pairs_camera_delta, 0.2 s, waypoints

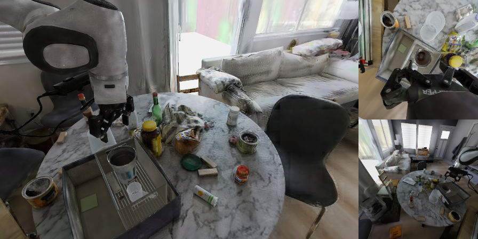R -198 41 545, -16 75 64, 46 -52 72, 88. Camera 584, 0 -81 -59

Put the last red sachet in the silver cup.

done
